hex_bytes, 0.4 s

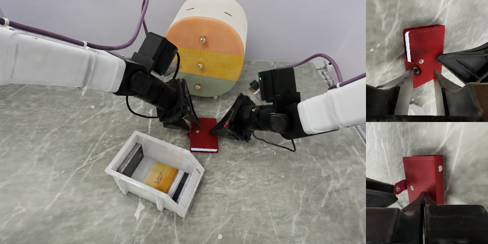R 97 466 389, -55 63 55, 70 70 -10, 0. L 33 445 391, 58 75 33, 80 -60 -5, 29. Camera 501, 2 75 66, 100 -3 0

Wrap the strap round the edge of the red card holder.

800800800800800800FFF8138508238028947ECB1D
